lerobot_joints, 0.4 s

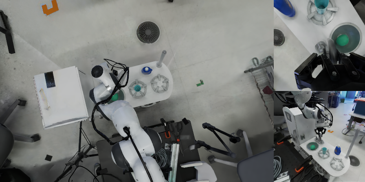R joints 9 76 7 -62 -19 131 -31, 686 148 135, -7 -14 -99, -83 56 -2, 29. Camera 497 21 1503, 7 -1 -100, -19 -98 -1
{"j1.pos": 9.1, "j2.pos": 76.4, "j3.pos": 6.9, "j4.pos": -62.4, "j5.pos": -19.4, "j6.pos": 131.3, "j7.pos": -30.6, "grip.pos": 33}

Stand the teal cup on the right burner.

{"j1.pos": 9.5, "j2.pos": 76.3, "j3.pos": 6.3, "j4.pos": -61.6, "j5.pos": -21.0, "j6.pos": 129.8, "j7.pos": -34.1, "grip.pos": 33}
